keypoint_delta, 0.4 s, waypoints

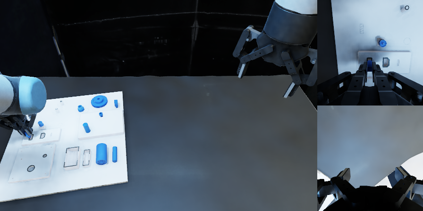R 210 283 325, -1 100 0, 77 1 -63, 85. L -430 542 402, 0 100 1, 99 0 16, 9. Camera 597, -1 73 68, 100 1 0

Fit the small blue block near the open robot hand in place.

L500503500491501498509501501
